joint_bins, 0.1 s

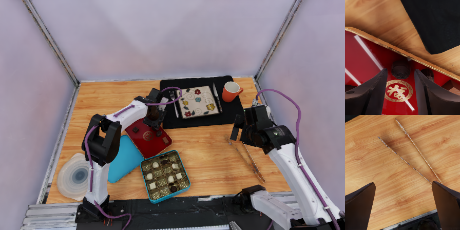R joints 11 58 59 -59 19 26, 229 -304 184, 55 -23 -80, -35 -94 3, 84. L joints -29 122 92 -40 -1 -1, 395 86 27, 30 -15 -94, -47 -88 0, 40. Camera -99 23 874, 55 -3 -83, -5 -100 1

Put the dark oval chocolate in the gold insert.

128 128 128 128 128 128 255 128 128 128 128 128 128 120
